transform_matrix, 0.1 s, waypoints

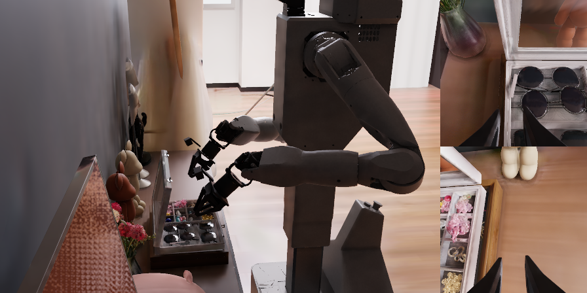R 462 5 135, 66 21 -72, 10 -97 -20, 22. L 463 398 179, 74 3 -67, 4 -100 0, 22. Camera 541 1799 900, -10 -93 -34, -99 10 0
right matrix: 0.746 0.097 0.659 0.462 -0.063 -0.975 0.214 0.005 0.663 -0.201 -0.721 0.135; gripper: 0.022
left matrix: 0.673 0.038 0.739 0.463 0.022 -0.999 0.031 0.398 0.740 -0.005 -0.673 0.179; gripper: 0.022

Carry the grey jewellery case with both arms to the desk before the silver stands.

right matrix: 0.747 0.091 0.659 0.470 -0.079 -0.971 0.224 0.038 0.660 -0.220 -0.718 0.126
left matrix: 0.646 0.037 0.762 0.466 0.024 -0.999 0.028 0.402 0.763 0.001 -0.646 0.146
